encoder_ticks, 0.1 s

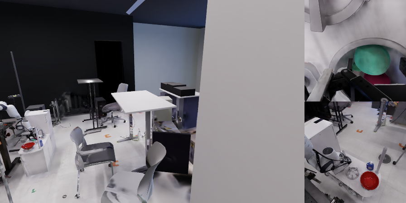R joints 15 86 1 -84 12 177 -73, 564 156 11, 11 6 -99, -96 25 -9, 78. Camera 1701 -2615 1276, 31 91 -26, 95 -32 0
2223,3028,2058,1092,2187,4059,1222,78

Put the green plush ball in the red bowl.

2232,3065,2052,1141,2181,4055,1219,79
